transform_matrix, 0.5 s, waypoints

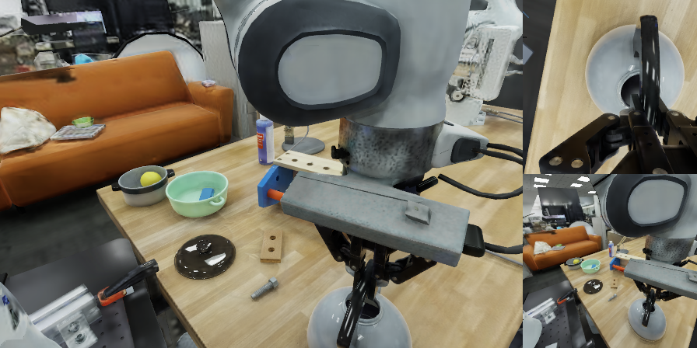R 416 -166 137, 1 -1 -100, -42 91 -1, 15. Camera 175 -340 446, 44 76 -48, 85 -52 -5
matrix: -0.909 -0.417 0.009 0.416 -0.417 0.909 -0.007 -0.166 -0.005 -0.010 -1.000 0.137; gripper: 0.015

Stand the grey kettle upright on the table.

matrix: -0.909 -0.417 0.006 0.415 -0.417 0.909 -0.002 -0.165 -0.004 -0.004 -1.000 0.196; gripper: 0.000
